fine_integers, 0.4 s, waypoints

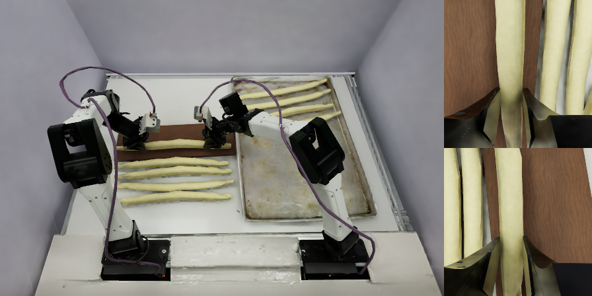R 375 98 56, 0 82 -57, 100 -5 -6, 27. L 365 320 60, 3 -57 -82, -99 -12 4, 27. Camera -109 45 859, 50 -1 -87, -1 -100 1
37476,9839,5558,-16974,-15630,-8198,2731,36491,31993,5963,19957,-17443,5781,2684

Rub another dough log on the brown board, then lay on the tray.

37854,9815,5826,-16685,-15895,-8416,1241,36986,32002,5971,20021,-17289,5979,1186
